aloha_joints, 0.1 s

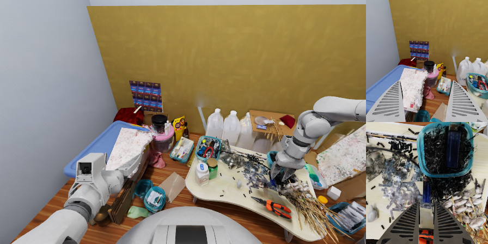R joints 43 -59 -126 -67 137 -56 -26, 473 -441 65, 0 0 -100, -24 -97 0, 34. L joints 107 -1 -6 -165 -4 39 -2, 406 250 286, 94 1 -35, 1 -100 0, 118. Base. Camera 39 23 713, 81 1 -59, 1 -100 0
[1.863, -0.014, -0.097, -2.883, -0.063, 0.679, -0.042, 0.99, 0.757, -1.025, -2.207, -1.164, 2.397, -0.979, -0.462, 0.28, 0.000, 0.000, 0.000]

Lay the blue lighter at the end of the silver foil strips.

[1.863, -0.014, -0.097, -2.883, -0.063, 0.679, -0.042, 0.99, 0.746, -1.010, -2.205, -1.130, 2.448, -0.968, -0.492, 0.28, 0.000, 0.000, 0.000]
